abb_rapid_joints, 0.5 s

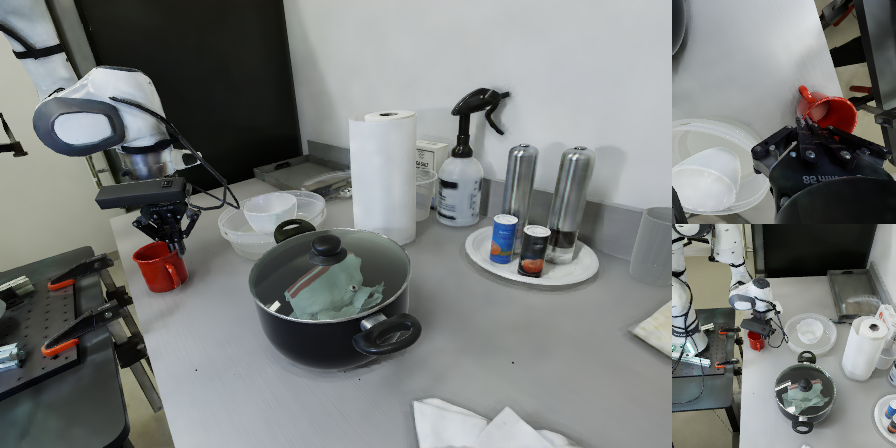R joints 5 11 -2 -164 7 174 -64, 336 19 70, -2 2 -100, -87 49 3, 5. Camera 256 -669 390, 52 74 -44, 79 -61 -9
MoveAbsJ [5.3,10.7,-1.6,-164.3,7.4,173.9,-64.3], vmax, fine, tool0;
g_MoveTo 4.7;

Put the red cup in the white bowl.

MoveAbsJ [9.1,-0.8,-6.9,-159.7,-3.7,157.7,-51.6], vmax, fine, tool0;
g_MoveTo 0.0;
